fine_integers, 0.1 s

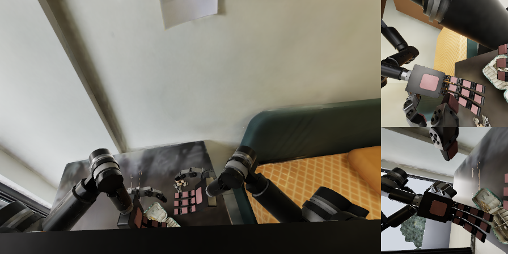R 411 53 226, 81 50 -31, -56 50 -66, 117, tips -37 84 168, 71 208 224, 68 235 199, 65 257 170. L 325 94 198, 70 -39 -60, 72 37 59, 117, tips -34 -91 164, 57 -219 212, 50 -241 183, 49 -259 151. Base. Camera 104 1 924, 69 -3 -73, -3 -100 1
41094,5286,22561,-11601,14883,-1405,11700,-3678,8412,16783,7117,20778,22441,6800,23531,19948,6538,25708,16953,32509,9360,19783,13857,17326,1768,11731,-3428,-9121,16381,5732,-21928,21231,5048,-24088,18337,4914,-25920,15123,0,0,0

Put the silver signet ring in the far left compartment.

41944,4432,22329,-11433,15018,-1557,11700,-3730,8397,16767,7124,20775,22438,6881,23473,19891,6619,25728,16962,33477,8914,19606,13904,17217,1605,11750,-3425,-9126,16374,5712,-21929,21234,5120,-24098,18335,4945,-25909,15110,-24,19,-5
